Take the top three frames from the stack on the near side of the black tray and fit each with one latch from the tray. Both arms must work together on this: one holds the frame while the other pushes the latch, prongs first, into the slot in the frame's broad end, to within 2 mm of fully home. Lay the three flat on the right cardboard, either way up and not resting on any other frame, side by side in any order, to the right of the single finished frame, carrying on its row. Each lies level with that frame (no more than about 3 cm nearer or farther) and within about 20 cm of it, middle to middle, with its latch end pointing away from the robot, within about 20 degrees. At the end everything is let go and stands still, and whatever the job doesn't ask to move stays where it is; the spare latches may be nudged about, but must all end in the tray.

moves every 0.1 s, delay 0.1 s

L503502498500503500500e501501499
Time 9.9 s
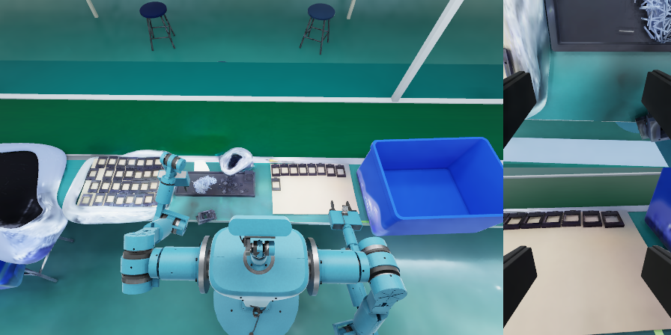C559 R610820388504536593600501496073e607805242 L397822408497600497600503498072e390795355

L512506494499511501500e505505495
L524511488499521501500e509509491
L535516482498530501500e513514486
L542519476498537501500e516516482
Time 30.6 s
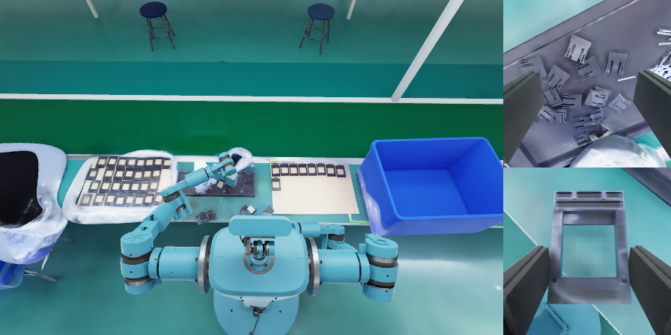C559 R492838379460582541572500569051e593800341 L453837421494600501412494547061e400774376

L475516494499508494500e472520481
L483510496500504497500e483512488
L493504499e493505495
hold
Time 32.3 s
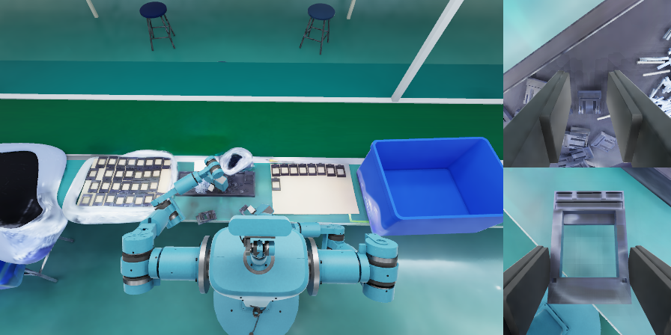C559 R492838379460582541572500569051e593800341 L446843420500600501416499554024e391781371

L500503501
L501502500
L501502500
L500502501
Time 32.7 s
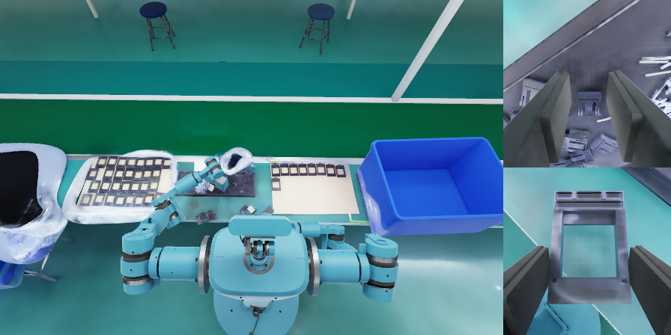C559 R492838379460582541572500569051e593800341 L447844420500600501416499554024e391781371

L500502501
L500503500
L501503500
hold
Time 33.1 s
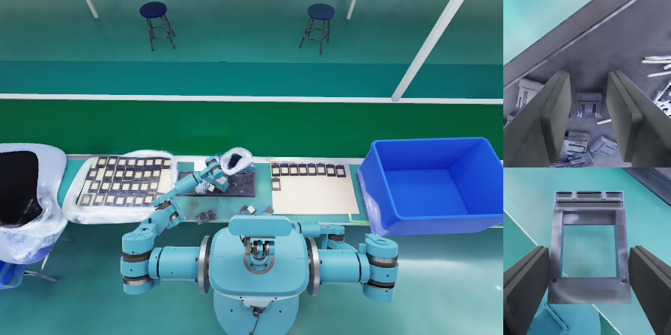C559 R492838379460582541572500569051e593800341 L447845421500600501416499554024e392781371

hold
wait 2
L498501501
L497502501
L500502500
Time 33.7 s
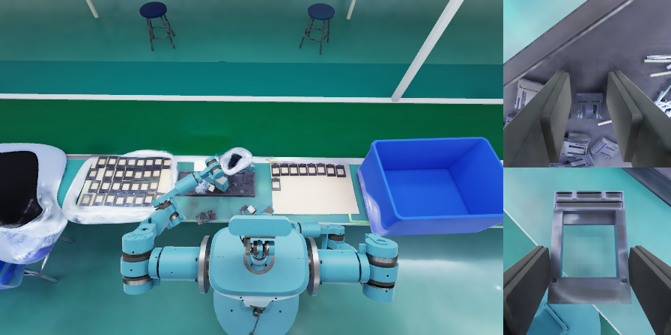C559 R492838379460582541572500569051e593800341 L447845421500600501416500554024e392781370

L502502500
L500502500
L498502501
L498501501500500500483
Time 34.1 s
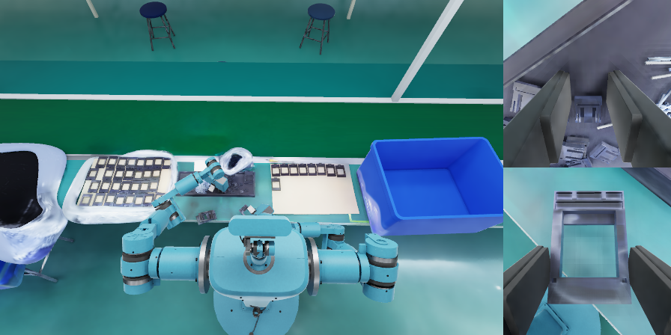C559 R492838379460582541572500569051e593800341 L447846421500600501416500554024e392782370

L499500500500500500483
L500499500500500500491
L500499499500500500491
L500500500500500500491
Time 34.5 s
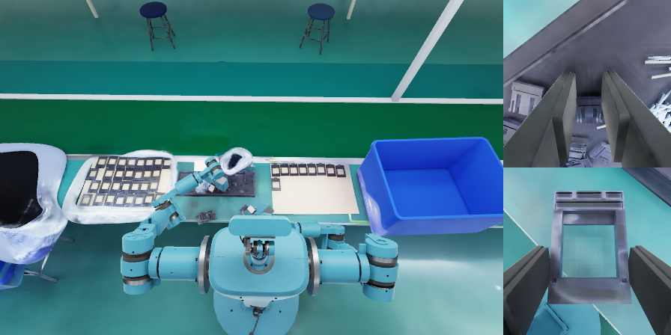C559 R492838379460582541572500569051e593800341 L447846421500600501416500554017e392782370

L502495500
L504490501
L502480501
L498472501
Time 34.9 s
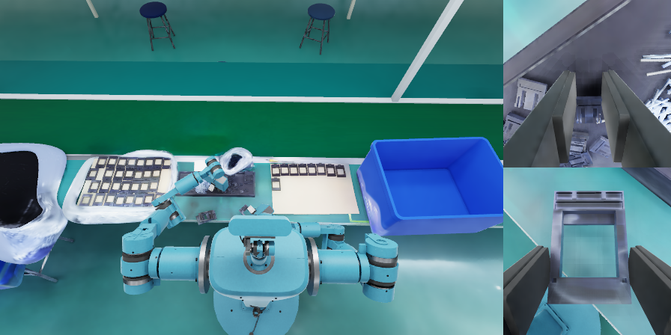C559 R492838379460582541572500569051e593800341 L447844421500600501416499554017e392781371

L498482502500476499490
L500495501500452499490
L502501499500447500490
L502501499500447500490
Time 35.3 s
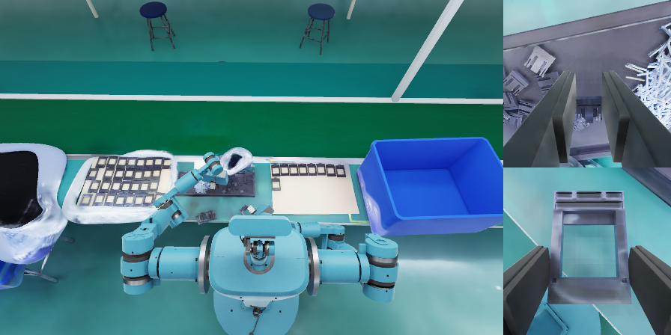C559 R492838379460582541572500569051e593800341 L446837421500600501400500510017e395782370

L502501499500447499490
L502501499500447499490
L502500499500447500490
L502500499500447500490
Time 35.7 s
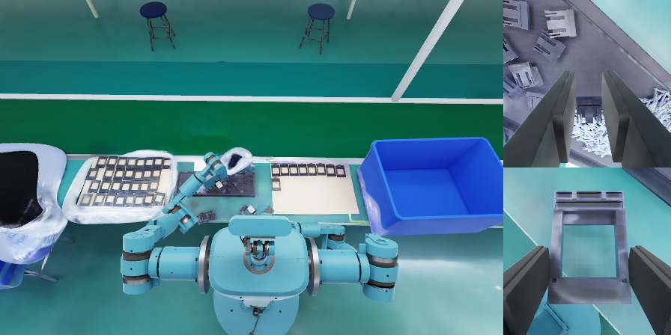C559 R492838379460582541572500569051e593800341 L445837421499600501426500433017e405789365

L502501499500447499490
L502501499500447499490
L502501498500447499490
L503500498500447499490e517502494
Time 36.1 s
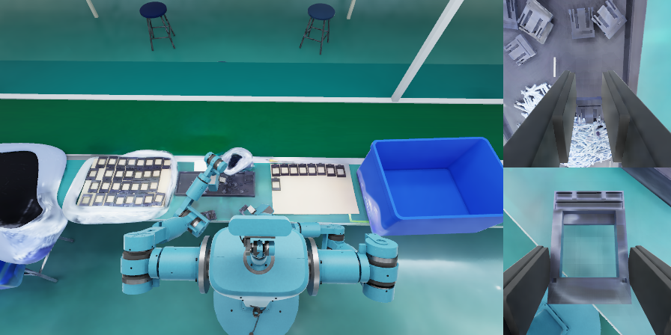C559 R492838379460582541572500569051e593800341 L445837421499600501500501400017e417792359

L502500499499447499490e513500496
L500500500499448500490
L502500499500447500490
L502500499500447499490e517500494
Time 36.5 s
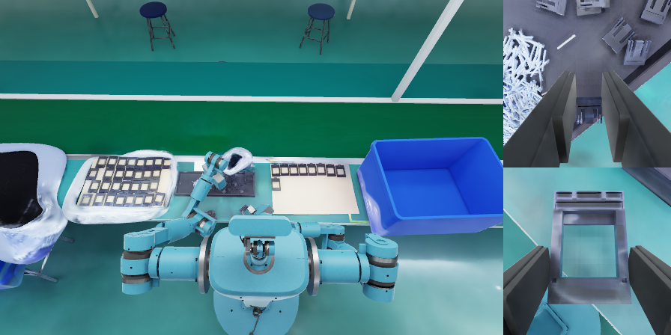C559 R492838379460582541572500569051e593800341 L446837420499600500574501433017e425793356

L502501499500448499490e513499496
L500500500500448500490
L502500499500447500490
L503500499500447499490e511497497
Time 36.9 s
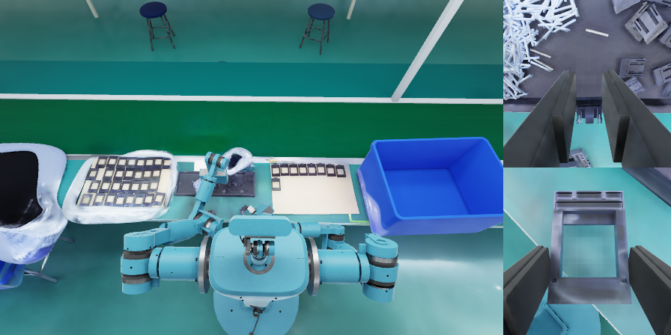C559 R492838379460582541572500569051e593800341 L446837420500600500600500510017e433792353

L502500500500447499490e499500501
L499500501500447500490
L500500500500471500490
L501500499500496500490e497501501
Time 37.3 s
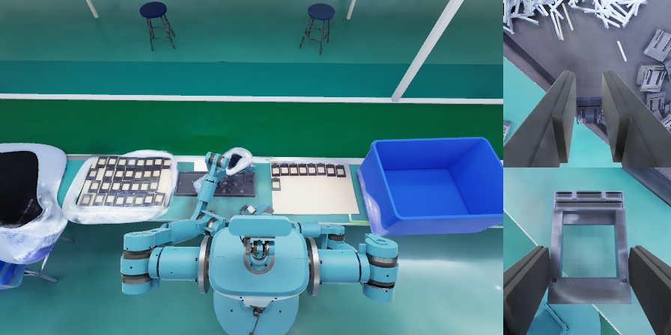C559 R492838379460582541572500569051e593800341 L447837420501600500565499576017e436792352

Le495501502
hold
hold
hold
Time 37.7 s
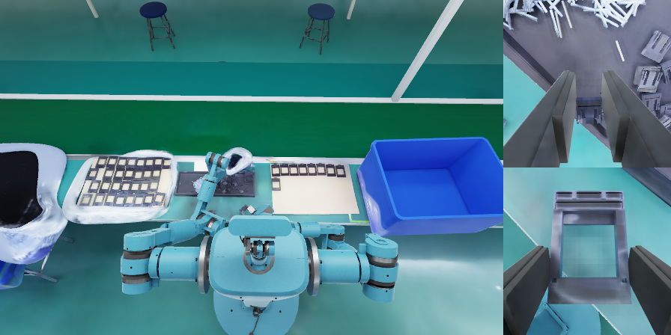C559 R492838379460582541572500569051e593800341 L447837420501600501564499577017e436792353

L502499501e499500501
L507497502501501501490e497501502
L515494501503502501490e494503501
L523492499505503502490e491504501
L528492494505504502490e489505501
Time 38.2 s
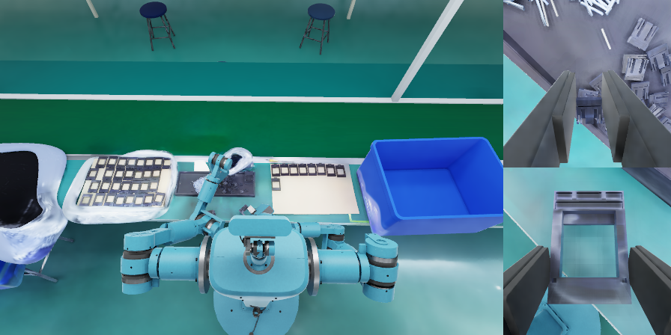C559 R492838379460582541572500569051e593800341 L452835421500600504565497576017e434792353

L532495487504506502490e489505501
L534499480503507503490e489505501
L534503472502508503490e489505500
L530506467501509503490e490505499
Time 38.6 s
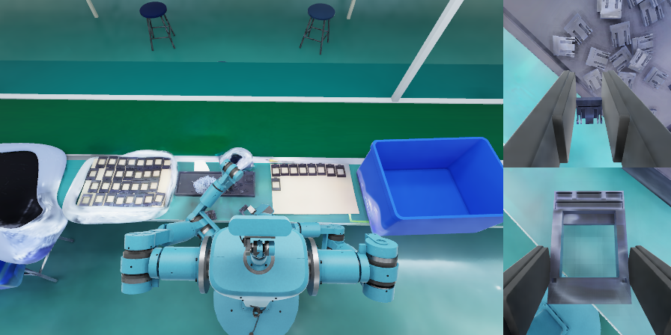C559 R492838379460582541572500569051e593800341 L466834414498600509571495570017e430794354

L525509465500508503490e491505499
L519510467500506503490e493504499
L513509472499505503490e495503499
L507506482499504502490e497501500
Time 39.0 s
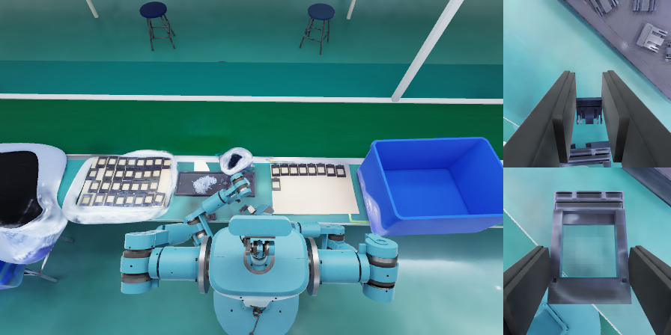C559 R492838379460582541572500569051e593800341 L476837399495599510578498562017e426796353

L502502493e499501500
hold
hold
hold
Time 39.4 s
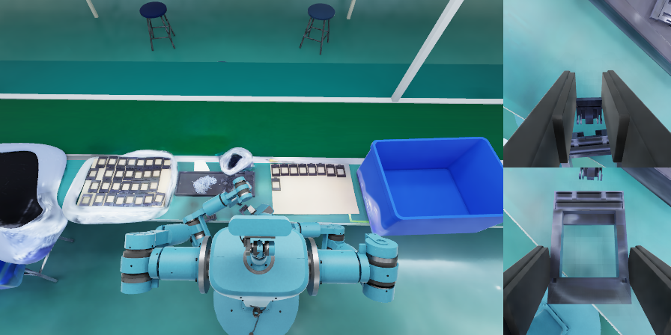C559 R492838379460582541572500569051e593800341 L477838396494599510580499560017e426796353

hold
L501501499
L501501499
L501501499
L501502498
L500502499499500499490
L500502499
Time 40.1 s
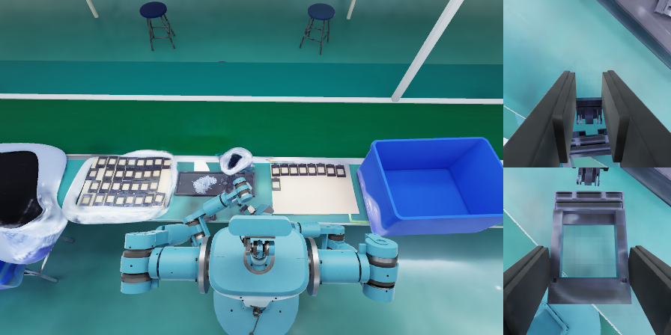C559 R492838379460582541572500569051e593800341 L477839395494599509580500560017e426797353

L500501499499501499490
L501501498
L501501499
hold
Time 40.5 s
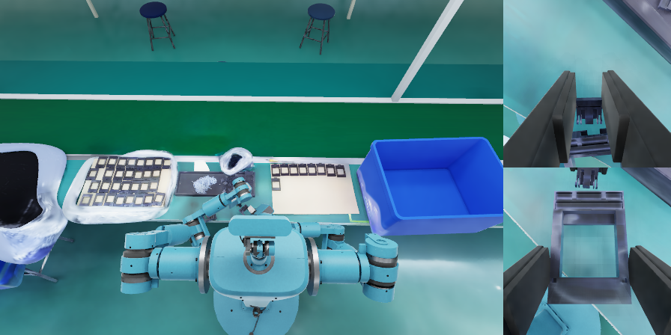C559 R492838379460582541572500569051e593800341 L477839395495600508580500560017e426797353

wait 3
L503500499499499500490
L505500497
L505500497
L503499497
L502499498
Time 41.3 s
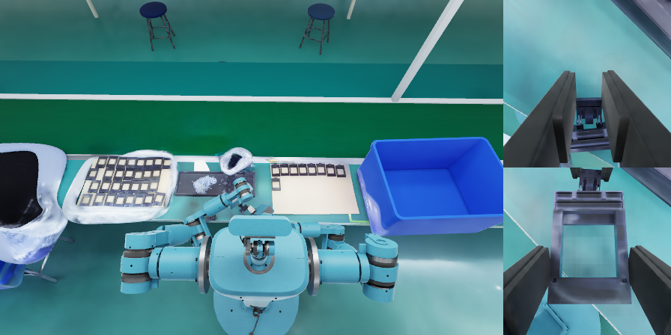C559 R492838379460582541572500569051e593800341 L479839394495600507580500560017e427797352

L502499499
L501498500
L501497501
L501498500
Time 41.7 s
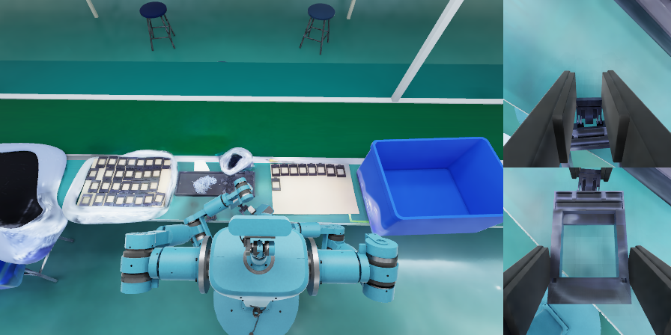C559 R492838379460582541572500569051e593800341 L479839393494600507579500561017e427797352

L501498499
L501500500
L502501502
L502501502
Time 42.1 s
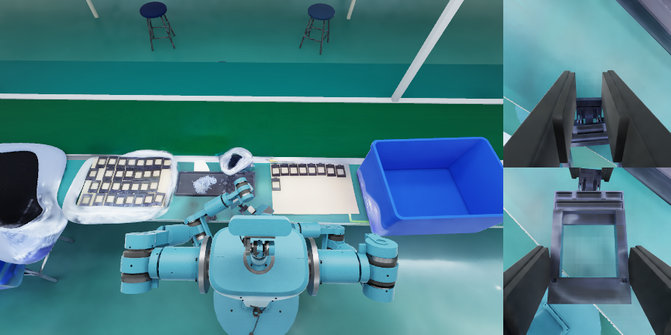C559 R492838379460582541572500569051e593800341 L479839393494600507579500561017e428797352

L502500501
L501501500500499499490e496499503
L501502500500498499490e496500502
L500501498499497499490
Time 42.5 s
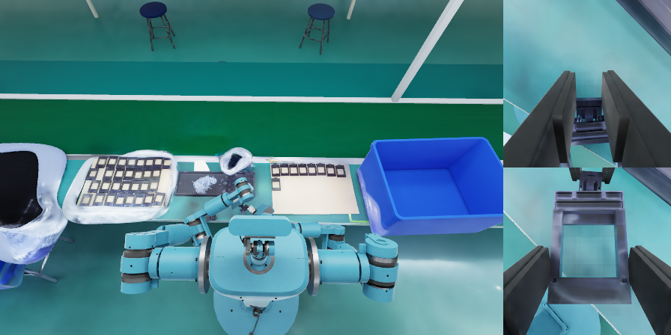C559 R492838379460582541572500569051e593800341 L480839393495600506579500561017e427796353

L500500497497496498490
L500500497497496498490
L501500497498497498490
L501500497498498498490
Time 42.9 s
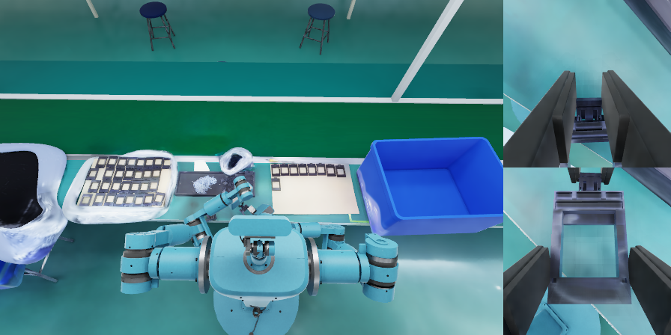C559 R492838379460582541572500569051e593800341 L480839393497600504576500565017e427796352

L501500497498499498490
L501501498498498498490e493499504
L501501498498498498490e492499505
L500500499498499498490
